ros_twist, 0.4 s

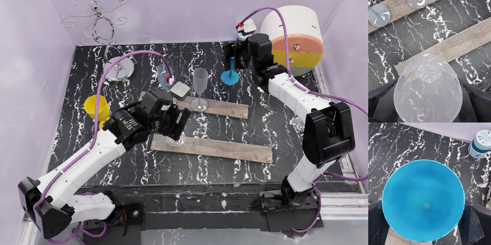R 491 -167 216, 89 25 -38, 27 -96 0, 78. L 229 71 224, 56 -46 -69, -63 -77 -1, 67. Camera -174 47 962, 47 -1 -88, -8 -100 -3

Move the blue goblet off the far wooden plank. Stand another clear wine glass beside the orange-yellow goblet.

right_twist: {linear: {x: 0.119, y: 0.007, z: -0.007}, angular: {x: 0.00, y: 0.00, z: -0.06}}
right_gripper: {position: 0.068}
left_twist: {linear: {x: 0.004, y: 0.111, z: -0.005}, angular: {x: -0.01, y: 0.00, z: 0.35}}
left_gripper: {position: 0.055}
